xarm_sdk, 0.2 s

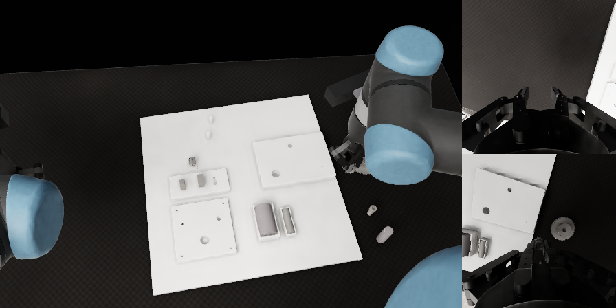R 526 -239 84, 0 0 -100, 43 -90 0, 14. L 422 331 141, 0 0 -100, 28 -96 0, 42. Camera 153 -8 760, 50 0 -87, -1 -100 0
right.set_servo_cartesian([525.9, -239.5, 83.6, -180.0, 0.0, 25.3])
right.set_gripper_position(145)
left.set_servo_cartesian([421.8, 331.0, 141.0, 179.9, 0.1, 16.5])
left.set_gripper_position(423)

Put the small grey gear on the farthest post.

right.set_servo_cartesian([533.0, -232.7, 84.7, -180.1, -0.2, 27.3])
right.set_gripper_position(3)
left.set_servo_cartesian([421.7, 331.1, 140.9, 180.0, 0.1, 16.6])
